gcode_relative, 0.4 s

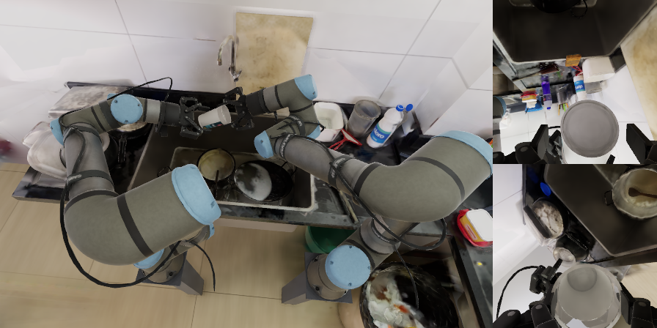R 436 123 337, 2 85 -53, -66 -39 -64, 67. L 431 169 312, 26 -88 -41, 96 20 17, 88. Camera -169 3 1008, 53 3 -85, 9 -100 2

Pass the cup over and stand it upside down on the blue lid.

T1 G91 G1 X0.0 Y0.0 Z0.0 A0.0 B0.0 C0.0 S27.1
T2 G91 G1 X-0.3 Y-0.5 Z0.1 A0.0 B0.0 C0.0 S47.6
